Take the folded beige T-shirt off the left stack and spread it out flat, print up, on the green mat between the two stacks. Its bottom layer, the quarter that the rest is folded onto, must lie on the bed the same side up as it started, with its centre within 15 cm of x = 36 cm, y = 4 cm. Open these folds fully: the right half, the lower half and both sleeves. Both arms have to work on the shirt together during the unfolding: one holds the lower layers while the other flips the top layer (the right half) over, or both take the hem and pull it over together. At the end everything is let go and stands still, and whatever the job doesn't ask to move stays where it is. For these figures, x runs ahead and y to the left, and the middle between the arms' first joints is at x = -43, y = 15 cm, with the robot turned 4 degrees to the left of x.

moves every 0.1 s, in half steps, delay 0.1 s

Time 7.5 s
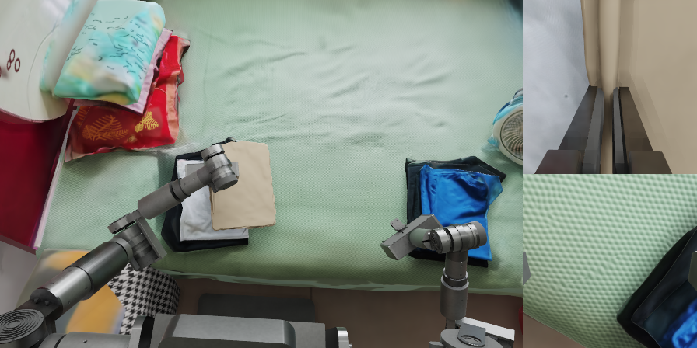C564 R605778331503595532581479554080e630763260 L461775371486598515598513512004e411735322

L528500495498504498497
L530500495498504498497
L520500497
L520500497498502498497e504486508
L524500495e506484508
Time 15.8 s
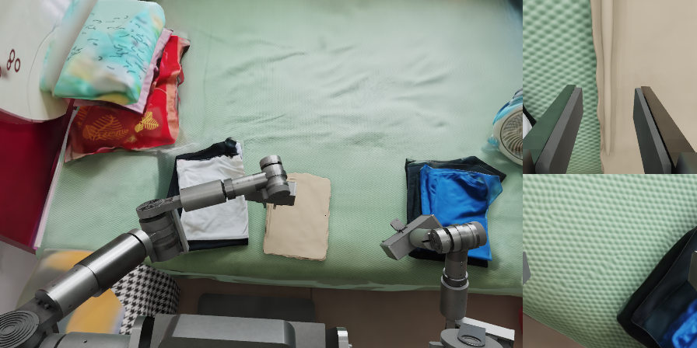C564 R605778331503595532581479554080e630763260 L507784357500600500599500488024e434716325

L500476498
L496474500
L494472502
L494472502
L494474502e504506496
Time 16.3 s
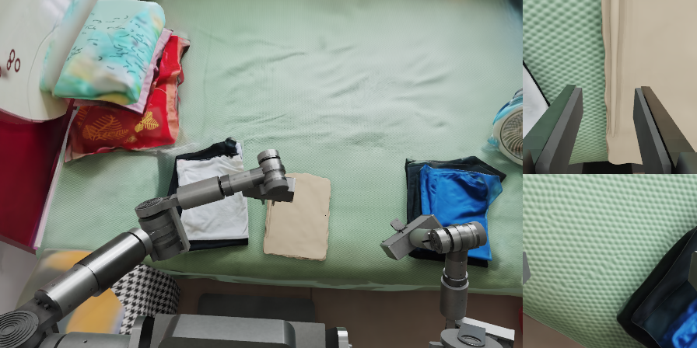C564 R605778331503595532581479554080e630763260 L506778357501600500599499487024e434716326

L494472502e506508494
L496474498
L500486500
L500496502
hold
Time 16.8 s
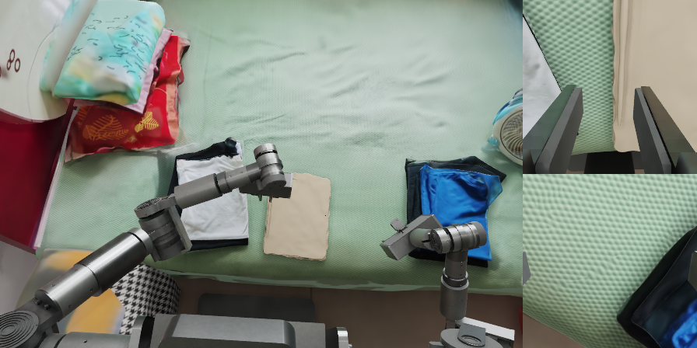C564 R605778331503595532581479554080e630763260 L504772357500600500599500488024e433716326

hold
L498500502500502498500e496502500
L493502510502510494500e478512505
L487506521505520488500e454522510
L474508531509530482500e429532514
L462506534513536477500e407540513
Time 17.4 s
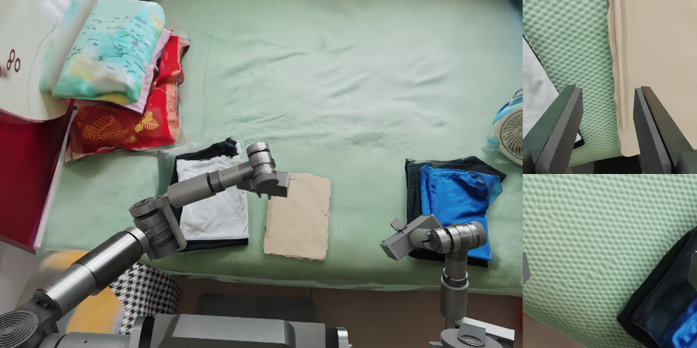C564 R605778331503595532581479554080e630763260 L503772360508600503597493475024e427718327

L452500534517540475500e390544509
L443492531521546475500e380542504
L435484523527548477500e374538496
L433476515531546478500e371532488
L430470503531546482500e377524484
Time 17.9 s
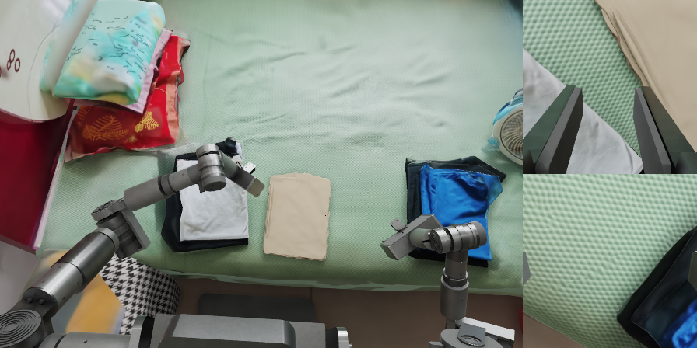C564 R605778331503595532581479554080e630763260 L492768367534593513573483434024e399728328

L432466495531542486500e383516480
L439464489529538489500e397508477
L447468485526532493500e415504478
L459476486520522495500e437502481
L475486489512512497500e461502488
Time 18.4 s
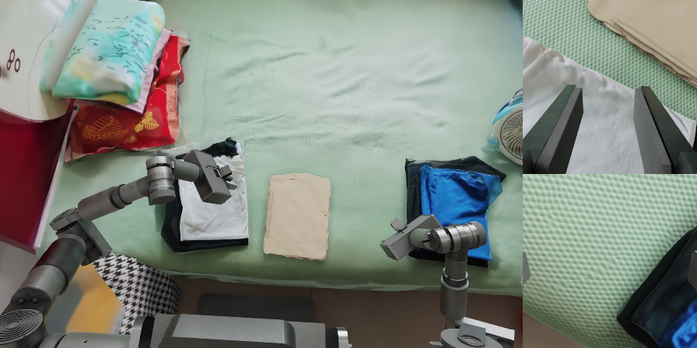C564 R605778331503595532581479554080e630763260 L478759365551583522543497410024e374732324

L488496497e484500495
hold
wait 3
R496500504e498500504
R481504511498504504500e487502513
R459508520499510510500e473506523
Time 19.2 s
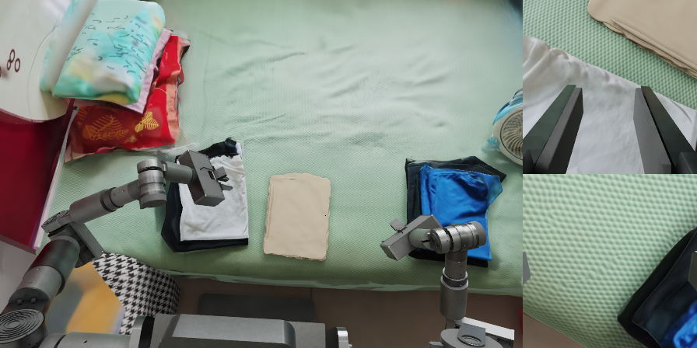C564 R604779332503595532582480554080e629763261 L476758364552582523539500408024e370732322

R438508533499514514500e460506538
R418508540497516516500e448504551
R398504547495518518500e437500561
R382500550495520518500e427496570
R370494551493522516500e419490572
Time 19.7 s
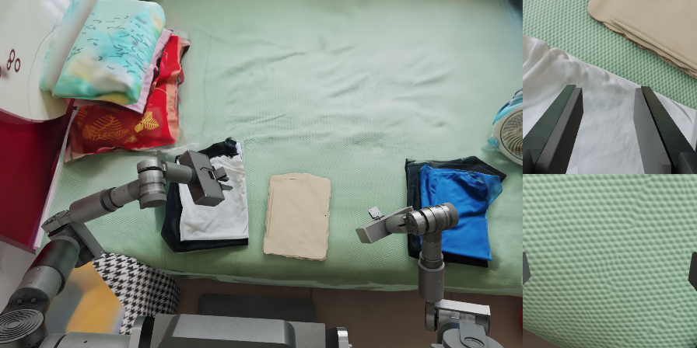C564 R585781340495596527592494540080e617763272 L476758364552582523539500408024e369732322

R362488549493522514500e414482576
R356482547495520512500e410476573
R354476541496520508500e407468571
R355474533498520504500e407462567
R361468529500520502500e409456561
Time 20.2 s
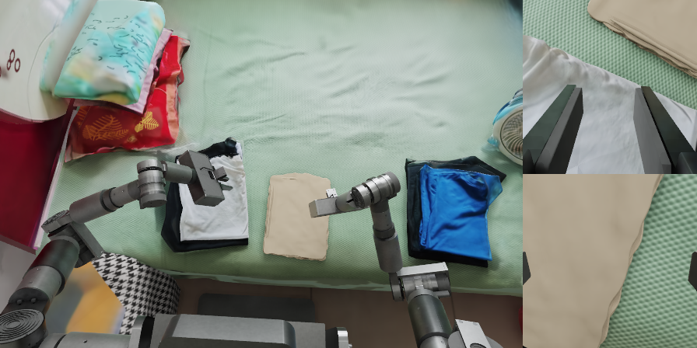C564 R549778352490597524598506517080e595758290 L476758364552582523539500408024e369732322

R369466521502518498500e411452555
R383464516506518496500e416450546
R392464511508516496500e422452538
R406468507508514496500e429454532
R424472506508514496500e441458523
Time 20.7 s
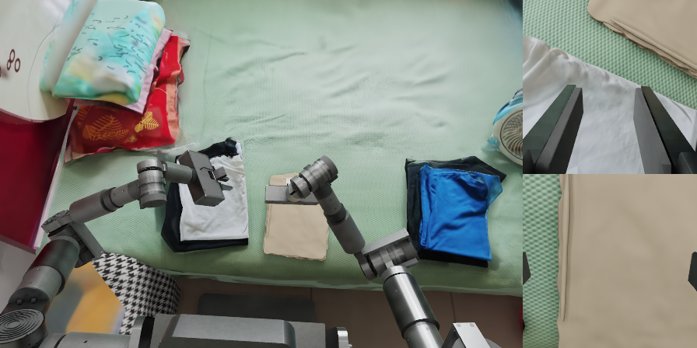C564 R519771357498596528600503497080e574746303 L476758364552582523539500408024e369732322

R442476505508512496500e453466516
R458480502508508496500e467474512
R476488501506504498500e480484507
R490494500e492494502
hold
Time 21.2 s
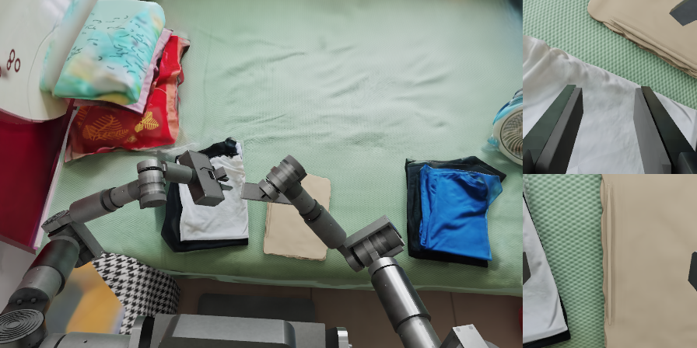C564 R508766358504594533599500488080e564740305 L476758364552582523539500408024e369732322

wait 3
R497552472486500501500e501524480
R490646412464498504500e505568438
R489664392460498504500e508578425
R499588438478500501500e504542458
R501522482
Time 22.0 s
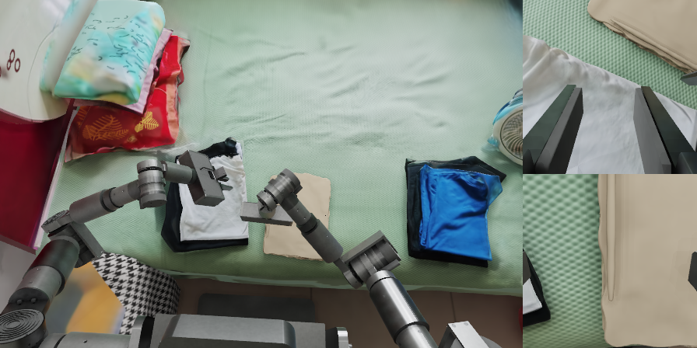C564 R506789344502599514599500489080e565749297 L476758364552582523539500408024e369732322

hold
hold
hold
R500508500500500500471
R500514500500500500471
R500514500500500500490
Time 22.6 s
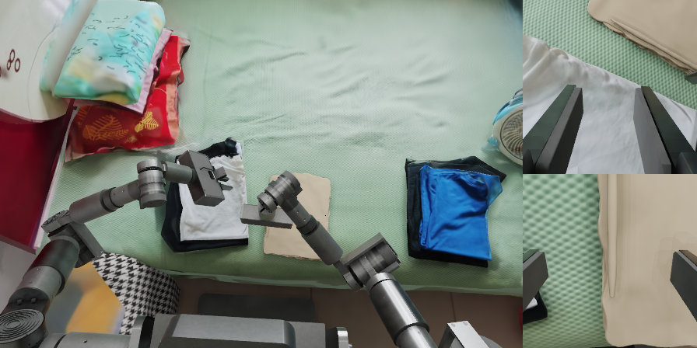C564 R505791343501599514599500489058e565751296 L476758364552582523539500408024e369732322

R502510498
R502510498500500500470
R500512500500500500471e512498507
R500512500500500500490e514498509
R504508504
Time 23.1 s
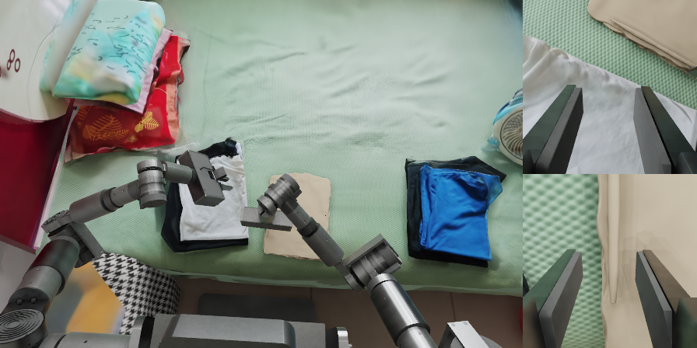C564 R505794342501599513599500489026e566752295 L476758364552582523539500408024e369732322

R502508500
R502508500
R502508500
R500506500
R500506500
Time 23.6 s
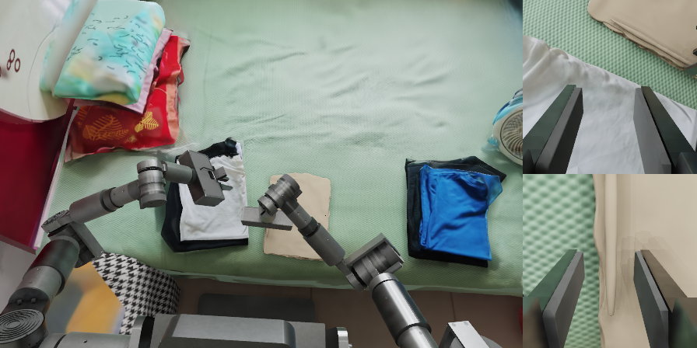C564 R506796343501599514599501489025e567752296 L476758364552582523539500408024e369732322

R500506500e508496508
R500504498e510496509
R504504502
R502504502
R500504500
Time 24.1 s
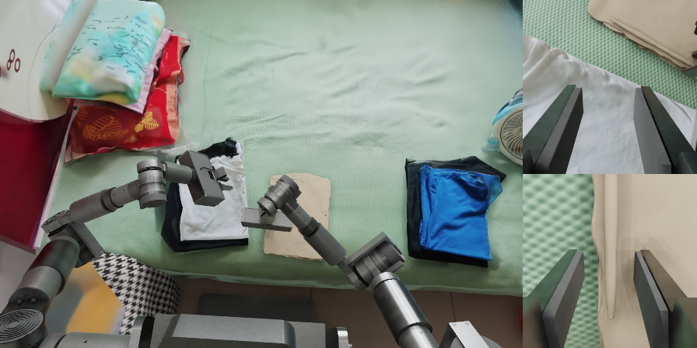C564 R506797343501599514599500489025e569752296 L476758364552582523539500408024e369732322

R500506500
R500506500
R500504498
R502504500
R500506500
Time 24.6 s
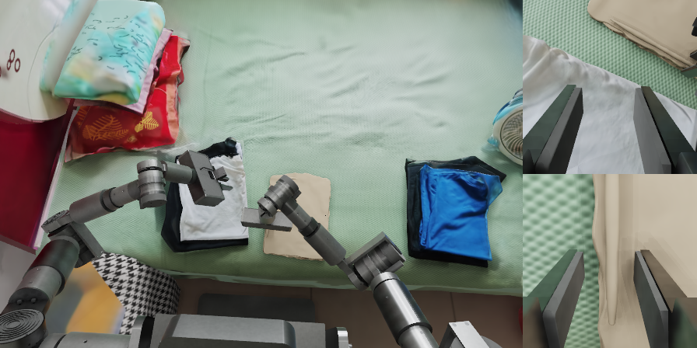C564 R506798343501599514599501489025e569752296 L476758364552582523539500408024e369732322

hold
Re506496508
Re506496508
R504500502
hold
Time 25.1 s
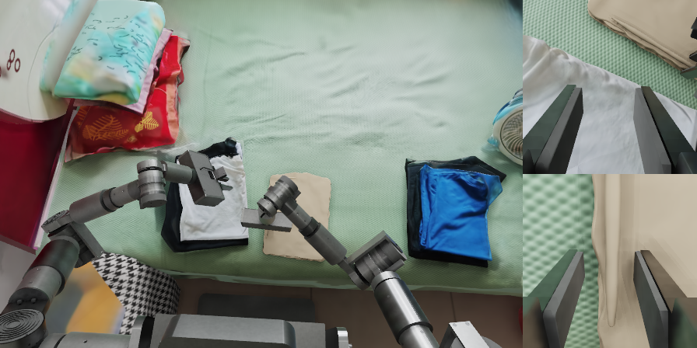C564 R505799343501599514599501489025e570751297 L476758364552582523539500408024e369732322

hold
R500500500500500500481
R500500500500500500481
hold
hold
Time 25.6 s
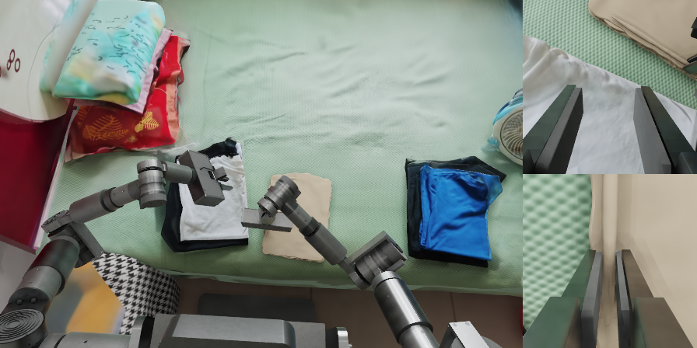C564 R505799343501599514599501489006e570751297 L476758364552582523539500408024e369732322

hold
hold
R500500500500500500505
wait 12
R500494500500500504500 L500500498500500500485
R500486500500500508500 L500500500500500500485
R502480500501500512500 L504506500e521528487
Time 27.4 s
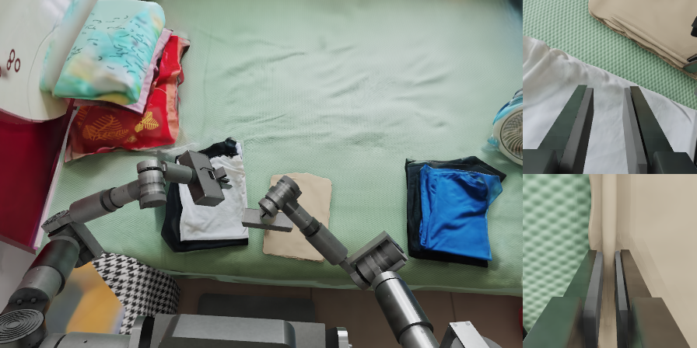C564 R506798343500599514599502488006e571752297 L476757364553582523539500408012e370732322

R502474498503498516500 L508512498e529538483
R504476500503500514500 L516512493
R506478500501500514500 L516516493
R506476500501500516500 L518520495
R508476500503500516500 L520522495e533534480
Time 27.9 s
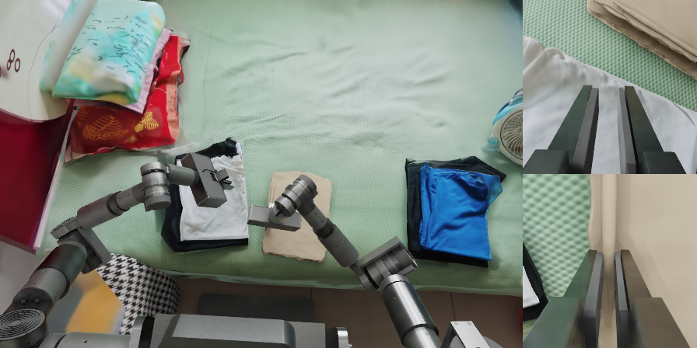C564 R506792342486598515598516489006e577754295 L478761364552582523540501408009e374738319

R508474498503500514500 L520522493e537540476
R506478498501500512500 L522518491
R506480500501498512500 L518520493
R508480500503498514500e530506495 L518520495
R510480500503500514500 L520522493e531528478
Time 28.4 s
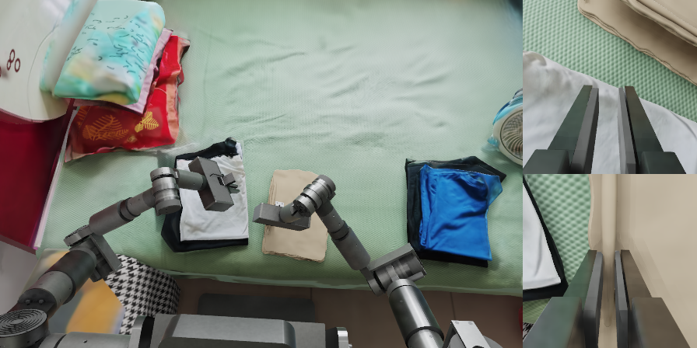C564 R507785342473595516595529490006e583757293 L482766363552582523540501408009e380744316

R512480499501500512500 L520522493e535534474
R510478500501500514500 L524522491
R508484500500500510500 L516516493
R510486498500500510500 L514516493
R512482497503500514500 L518520495e527522479
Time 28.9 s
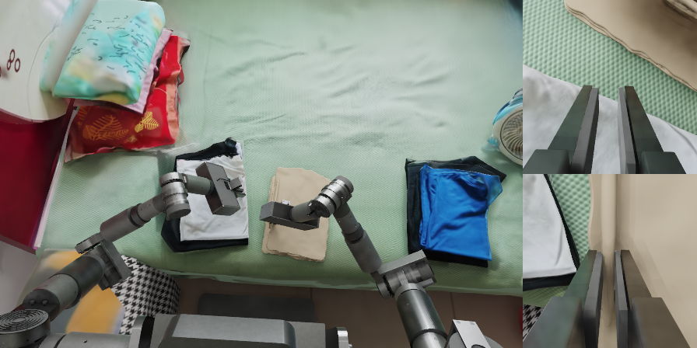C564 R509780342462591517591540491006e589759290 L486771362552582523540500408009e386749312

R514480499503500514500 L520522495e533526474
R514480497501500514500 L522520491
R514480497501500514500 L520520493
R508490500500500508500 L512514495
R508494500500500506500 L514512495e523516483
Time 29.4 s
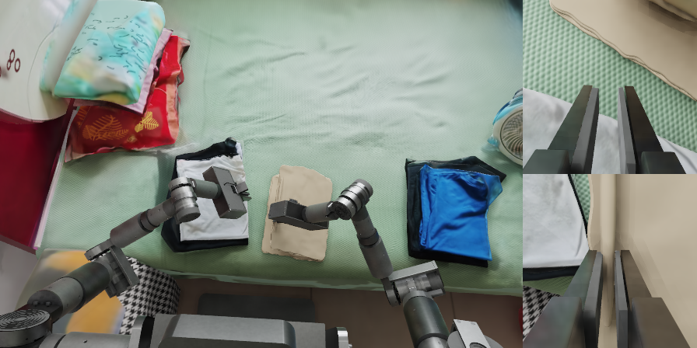C564 R512774341450585519585552492006e594761286 L491777361552582523540500408009e391753308

R508488498502500508500 L520516497e531520478
R510488498500500508500 L526518493
R510488500500500510500 L524518495
R512488499502500510500 L522518495
R512488497500500508500 L522518495e525512483
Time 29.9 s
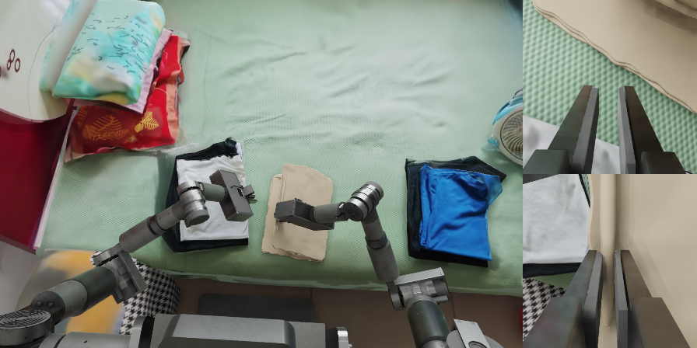C564 R514771341444580519581558493006e598763283 L496781361552582523540500408009e397756305

R512488499500500510500 L522518495e527512483
R510490500500500508500 L522514493
R512490497500500508500 L522514495
R512486497503500512500 L524516497
R516488497503500512500 L524516495
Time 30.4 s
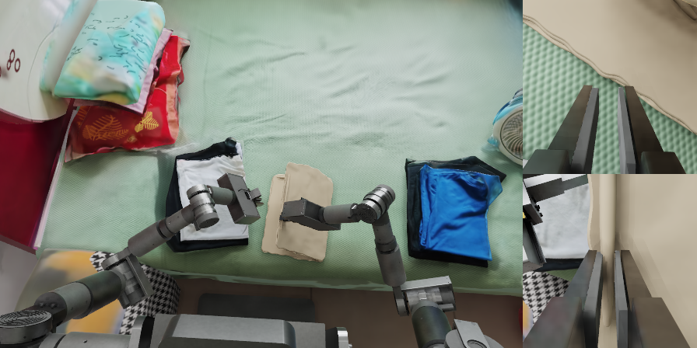C564 R517767340437575520575565494006e601764280 L501785360552582523540500408009e402758302

R518488497501500512500 L524514495
R516488497501500512500 L526514495
R516488497501500512500 L526514497
R510494498500500506500 L514508497
R512494499500500506500 L514510495
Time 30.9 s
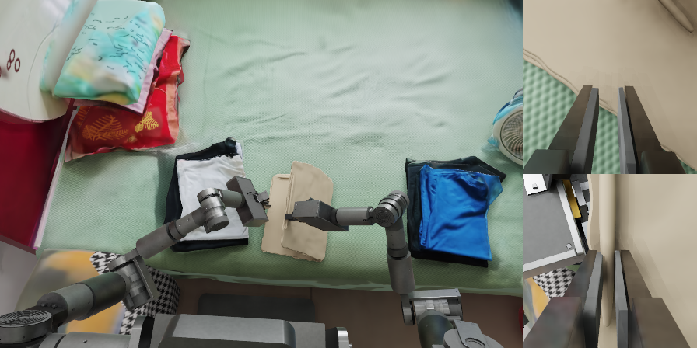C564 R521763340429567521567574495006e605766274 L507789359552582523539501408009e406758301

R516486499501498512500 L520516497
R520488497501500514500 L522518497
R522488497501500514500 L522518495
R522488497501500514500 L524516495
R514494499500502508500 L516510497
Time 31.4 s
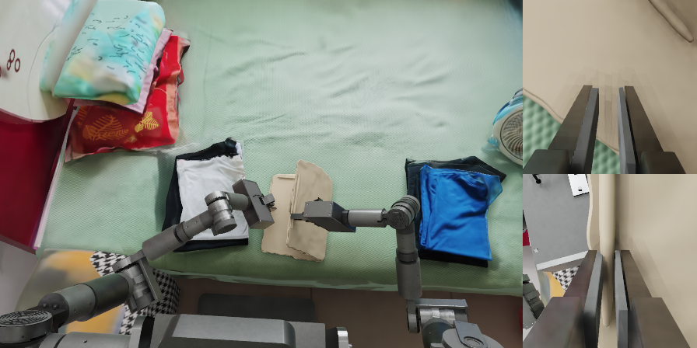C564 R525760339421558520559581497006e608768269 L512794359552582523539501408009e409758300

R516494497500500510500 L508510498
R522488495503498516500 L506514498
R526490495501500516500 L506516498
R524490497501500514500 L508514498
R520492497501500512500 L506510498
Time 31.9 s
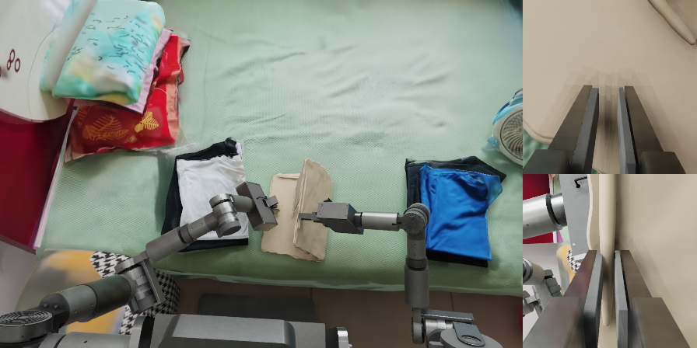C564 R530756338414547521548588499006e611769262 L514797358552582523540500408009e410759299

R522494497501500514500 L504506498
R524492497501500516500 L502506500
R526492497501500516500 L500508500
R526492497501500516500 L500508498e503506490
R522494497501500512500 L500508498e505506490
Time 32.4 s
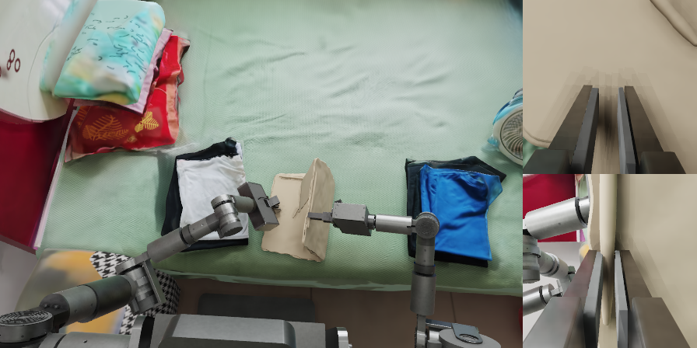C564 R536753338408534521535594500006e613770255 L515798359553581524540501408009e411759298

R522496497501500512500 L500506498
R526496497501500514500 L500504498
R528496497501500516500
R528494497501500516500
R520496499501500512500
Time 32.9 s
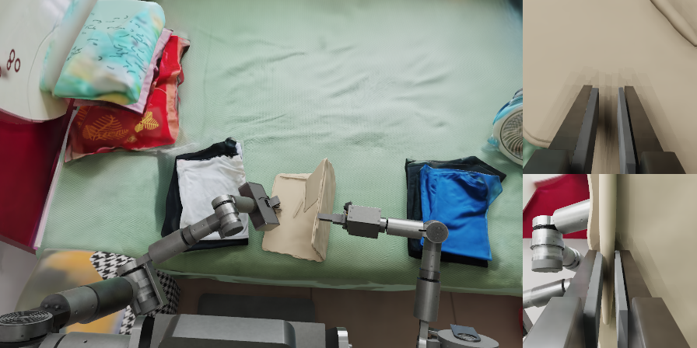C564 R542751336404521521522598502006e613771250 L516798359553581524539501408009e412760297

R522498499500500510500
R526498497501500512500
R528498499501500512500
R528498499501500512500
R522500499500500510500
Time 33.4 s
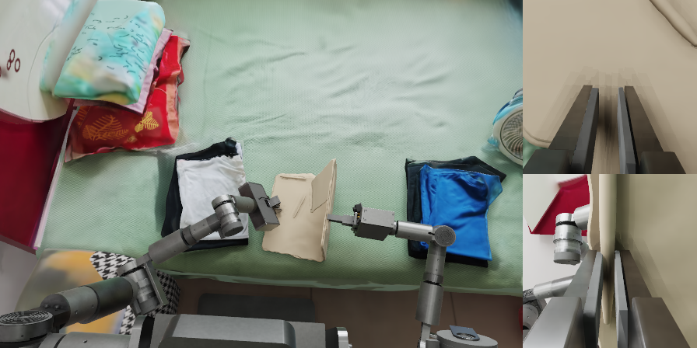C564 R549750335402510520511599504006e613772247 L516798359553581524539501408009e412760297

R522502499498500508500
R522502499500500510500
R522502499500500510500
R520502499498500508500
R518502499500502508500
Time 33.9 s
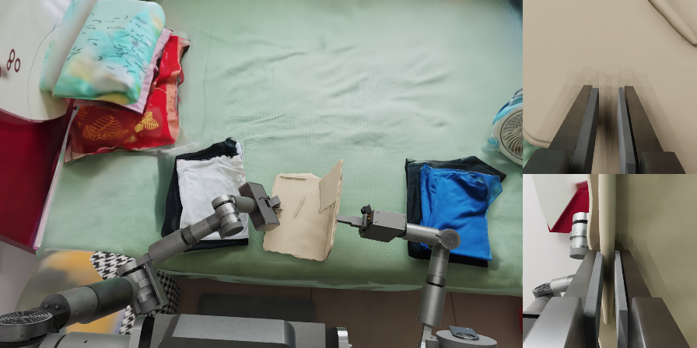C564 R555749335402500519501600505006e613772246 L516798359554581524539501408009e412760297

R516502499500502506500 L498502498
R512502499500500504500 L498502498
R510502500500500504500 L500504498
R512504501500500506500 L500504498
R512504501
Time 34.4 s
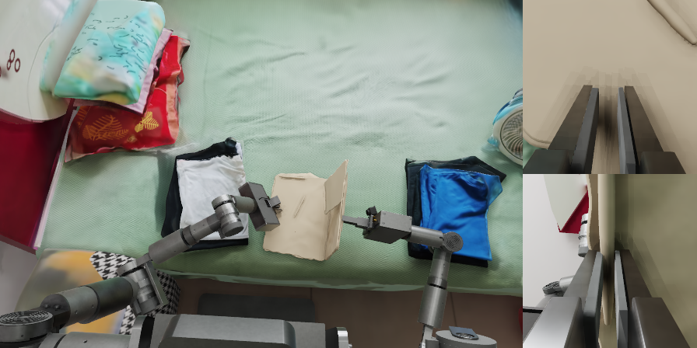C564 R559750334402495520496600505006e613772245 L516798359554581524539501408009e412760297

R510504501500500504500
R508504500
R508502500498500504500
R508502500
R506504500500500502500
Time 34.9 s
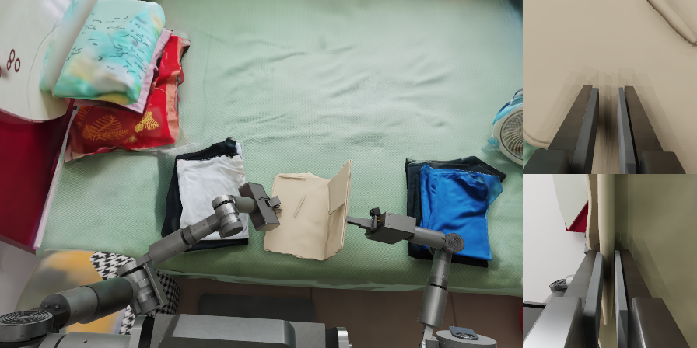C564 R561750334402491519492600506005e613772246 L516798359554581524539501408009e412760297

R506504502
R504502502500500502500
R504502500
R504502500500500504500
R504502502
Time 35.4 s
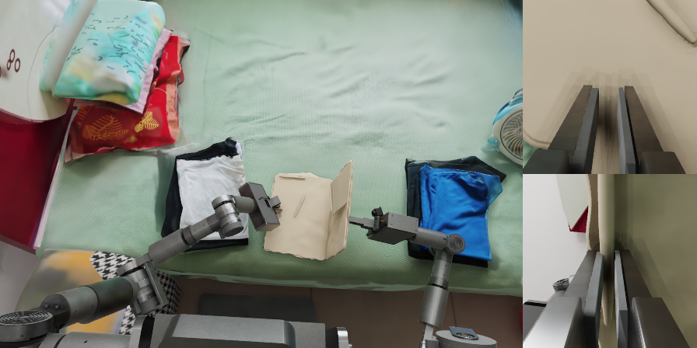C564 R563750334402489519490599506005e613772246 L516798359554581524540501408009e412760297

R504502502
R504502500
R506502500498502502500
R506502500
R504504500500500502500
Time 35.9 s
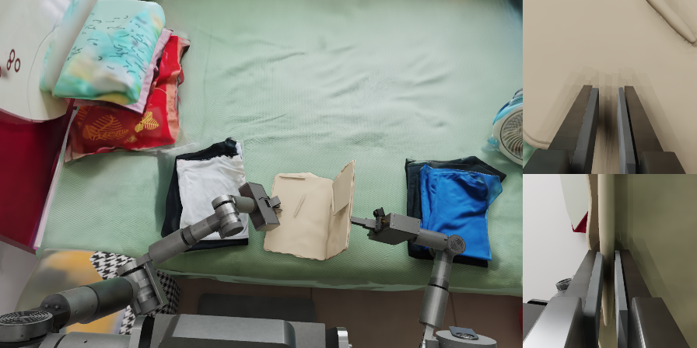C564 R564750334403487520488599507005e613772245 L516798359554581524540501408009e412760297

R504504500
hold
hold
hold
hold
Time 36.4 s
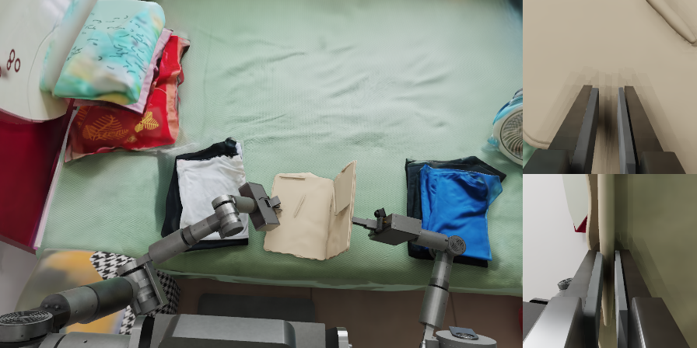C564 R565750334403486520487599507005e613772245 L516798359554581524540501408009e412760297

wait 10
R500500502500500502540
R500500502500500502540
R500500500500500500540
R500500500500500500535
R500500500500500500520
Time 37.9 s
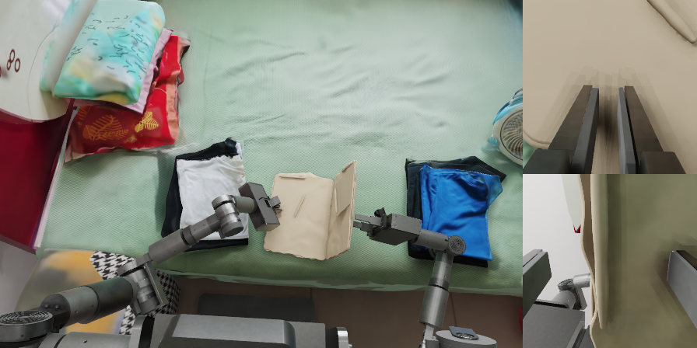C564 R565751334403486520487599506067e613772246 L516798359554581524540501408009e412760297

hold
hold
hold
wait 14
R500496504496506494500
R498494506491512488500
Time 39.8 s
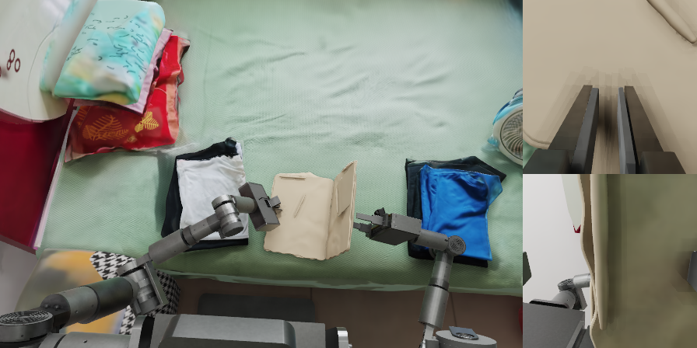C564 R565751335403487521488599506080e613772245 L516798359554581524540501408009e412760297

R500492504493514486500
R500492504493514486500
R508496500495512480500
R514502497497510474500
R520506499499512472500
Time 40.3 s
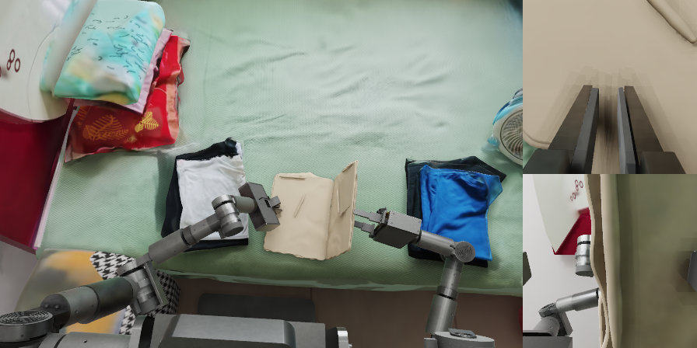C564 R565750336406504533504600499080e616771239 L516798359554581524540501408009e412760297

R524506501501512472500
R520506501501510476500
R516508501501508480500
R514508501499506482500
R514508501499506482500
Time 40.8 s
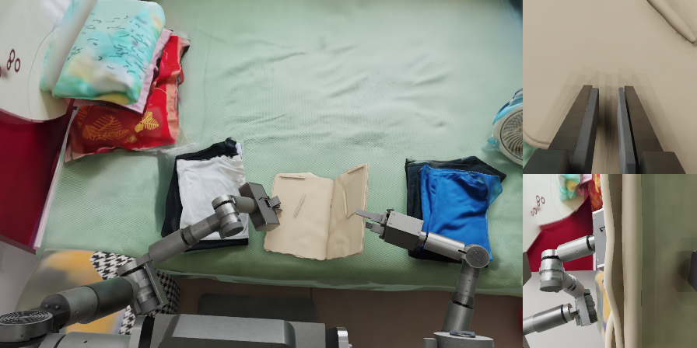C564 R570752337413525542526597497080e624769235 L516798359554581524540501408009e412760297

R518512503499504480500
R522514503499500478500
R524516505499500478500
R516510505499500484500
R514512503499500488500
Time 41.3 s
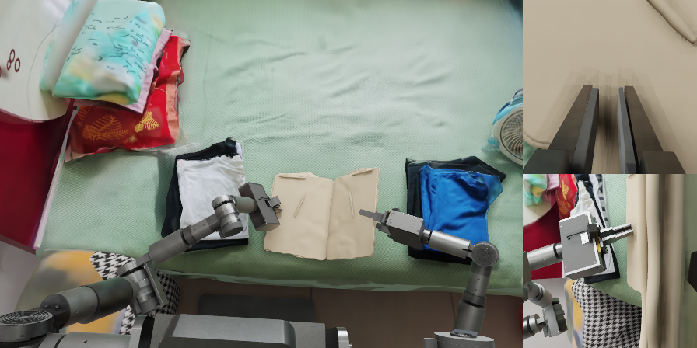C564 R575756338420541544543590495079e631766236 L516798359554581524540501408009e412760297

R518518503499500486500
R520520503497500484500
R520518505499500484500
R512510503500500490500
R510512503500500492500
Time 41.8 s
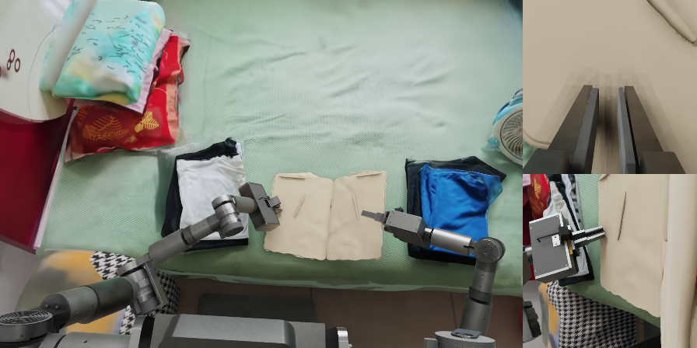C564 R580761339426551543554584494079e635763238 L516798359554581524540501408009e412760297

R514520503500500490500
R516522503500500490500
R516522505500500490500
R514522505498500490500
R514522503500500490500
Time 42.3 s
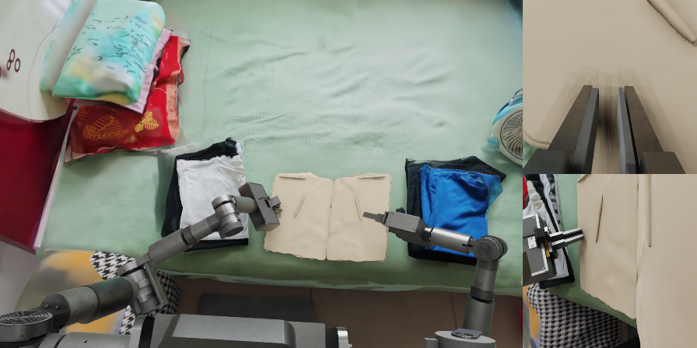C564 R583766340431558543561579492079e637762239 L516798359554581524540501408009e412760297

R514522503500500490500
R512524503498500490500
R512524503500498492500
R512524505500498492500
R508516504500500494500
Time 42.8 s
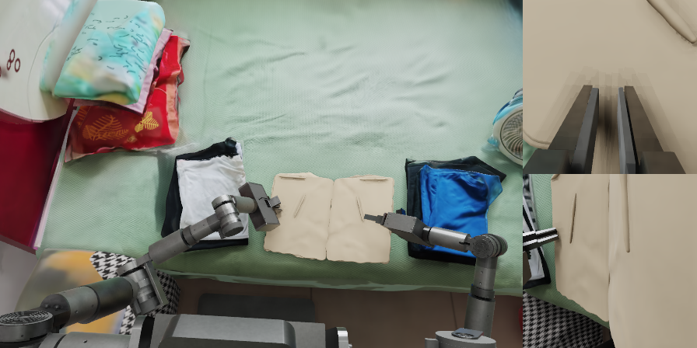C564 R587773340436565541568573492079e639761239 L516798359554581524540501408009e412760297

R506514502500500496500
R508524502500500496500
R510526503500500494500
R508526504
R508524504500500496500
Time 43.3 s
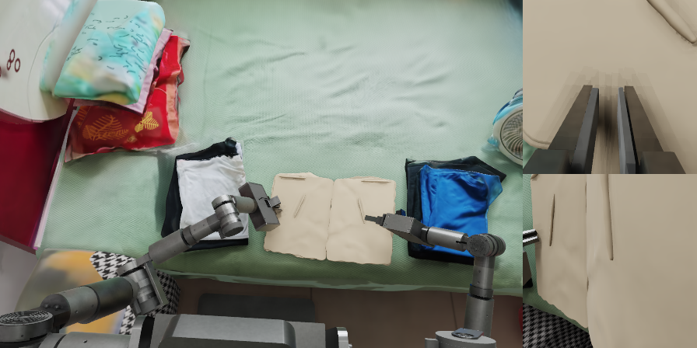C564 R589778342439568541572569492079e639761239 L516798359554581524540501408009e412760297

R506518502
R508518502497500488500
R514524501497500480500
R514522503499500478500
R510514503499500484500
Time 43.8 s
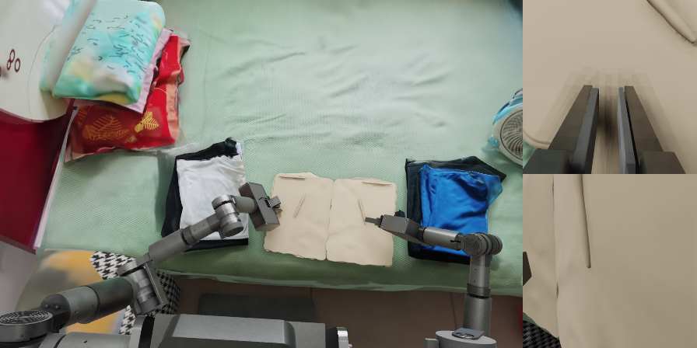C564 R592785342448575541579560491079e640761239 L516798359554581524540501408009e412760297

R510514503499498484500
R516520503497500480500
R516522503497500478500
R508514504499500486500
R510504501499500488500 L498490498
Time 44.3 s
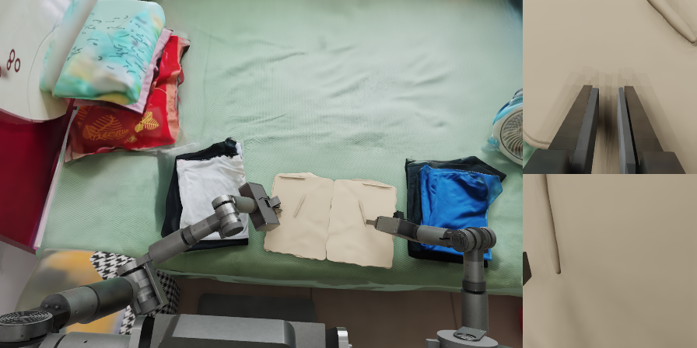C564 R596791343461584539588546489079e641760243 L516798359554581524540501408009e412759297

R516502497499500484500 L498478498
R516500499499498484500 L500472500
R512500499500498490500 L502478500
R506488504502500492500 L496480502500500500532
R502480502500500490500 L488478503500500500532
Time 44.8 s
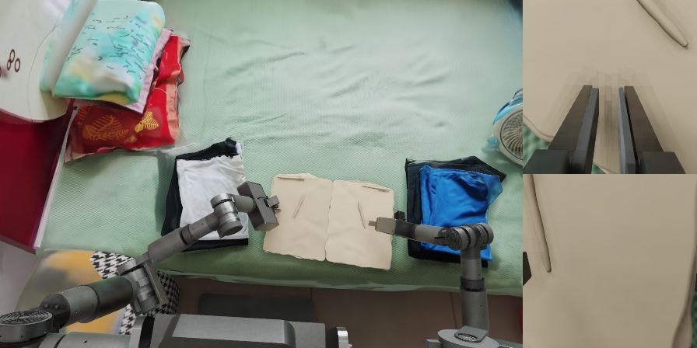C564 R599791342471588538593535490079e643759246 L515795358552582523539500408018e412759298

R498474502500500492500 L486476505502500498513
R498474504500500492500 L484476503
R500474504500500490500 L482476503
R500472504502500492500 L484476503
R500484504 L492486502
